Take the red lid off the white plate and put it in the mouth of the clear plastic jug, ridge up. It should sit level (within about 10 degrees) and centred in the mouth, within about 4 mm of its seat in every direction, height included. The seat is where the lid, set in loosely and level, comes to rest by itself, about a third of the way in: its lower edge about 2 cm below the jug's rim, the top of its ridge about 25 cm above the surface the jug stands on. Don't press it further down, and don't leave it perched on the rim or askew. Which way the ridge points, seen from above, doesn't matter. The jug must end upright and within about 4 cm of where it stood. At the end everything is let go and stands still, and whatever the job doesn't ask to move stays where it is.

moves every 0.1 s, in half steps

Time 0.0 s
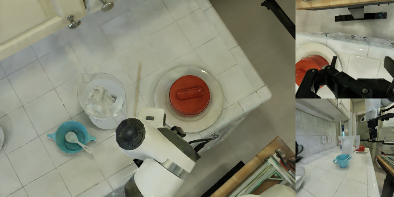C576 R509836298526596502423522440088e579729224

R508500505501512502495
R514500510504522502495
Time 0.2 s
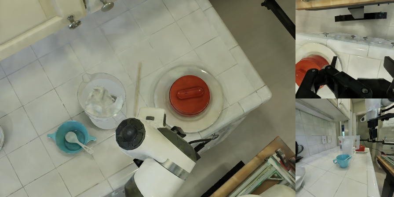C576 R509836298526596502422523442085e579729224

R526500521505542504492
R537498531506558506500
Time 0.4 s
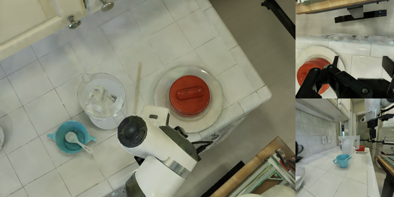C576 R511836300526596501417523450081e578729223

R542498542508572509491
R545496547509582511495
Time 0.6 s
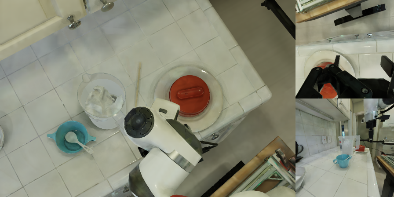C576 R514836303525597499409523465077e577729223

R543496551510588512491
R539496553512590511500
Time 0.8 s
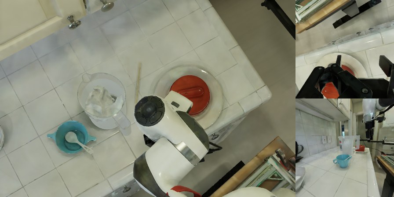C576 R517836307523597496403522486072e575729222

R534498556512590511491
R530498557512592511494
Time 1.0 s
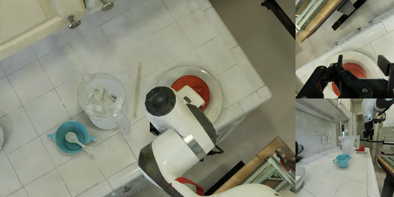C576 R521836311519598495402520509067e573729221

R525500560510592512491
R522500562509592511495
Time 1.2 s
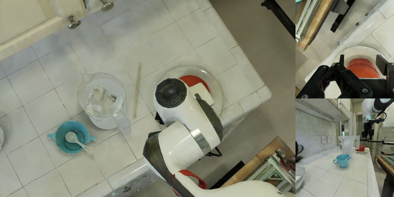C576 R523836315516599495406517531062e571729221

R519502566509592511492
R515502571508592512495
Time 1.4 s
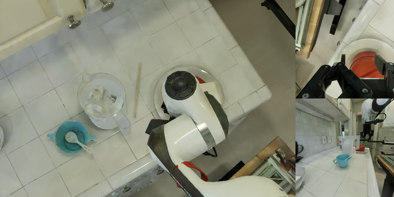C576 R525836320512599495416513552058e569728221

R512504573508592512491
R510506574508592512495
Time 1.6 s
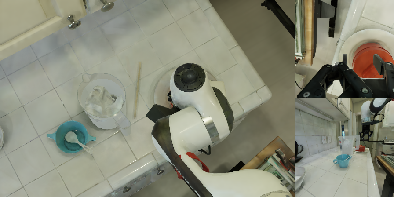C576 R527836325508600496429509570052e567728223

R506508575507592510494
R503510574507590510500
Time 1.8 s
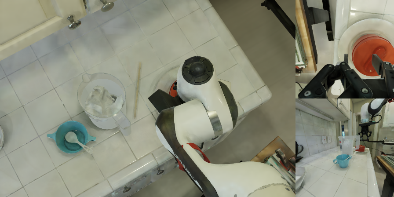C576 R529837330505600497447505584049e565727226

R500514569507584510500
R498516566505576508500
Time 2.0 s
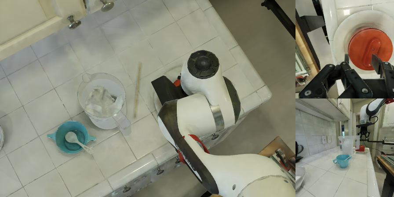C576 R529838334502600499465502594048e563726229

R493520559503552505500
R491522556501532504500
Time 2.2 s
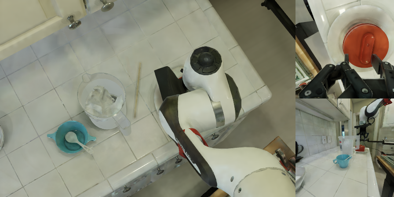C576 R530839338501600500477500597048e561726232

R488518541498518504500
R490512528498510504500
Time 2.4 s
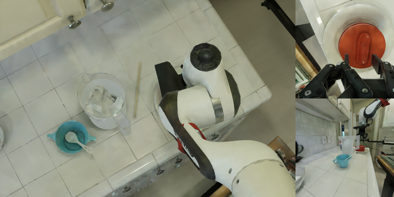C576 R529841340501600500480500598048e560725235

R490504518497506502500
R492498513
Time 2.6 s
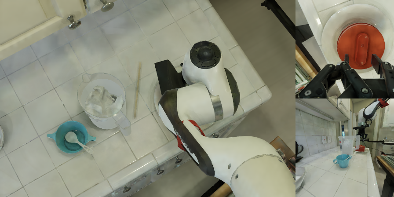C576 R529842341501600499481501598048e560725237

R492496510
R494496509
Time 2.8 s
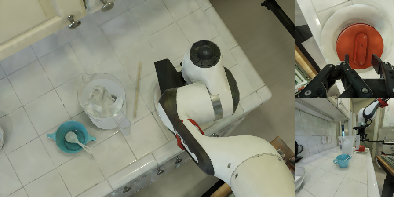C576 R529841342500600500481500598048e560725237

R494498506
R497500502
